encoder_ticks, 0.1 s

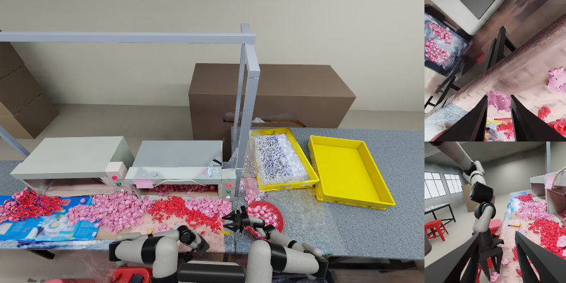R joints -22 64 -60 -104 61 -32 -72, 308 -50 212, -16 97 17, 97 20 -17, 43. L joints -29 59 -75 -129 -114 -46 -30, 233 59 24, 14 -27 -95, 69 71 -11, 29. Camera -105 -12 1255, 69 4 -72, 4 -100 -1
1793,2771,1369,868,2739,1683,1231,43,1719,2720,1199,584,747,1523,1711,29

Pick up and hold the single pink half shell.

1792,2769,1367,868,2736,1686,1232,45,1679,2803,1218,515,839,1535,1749,23
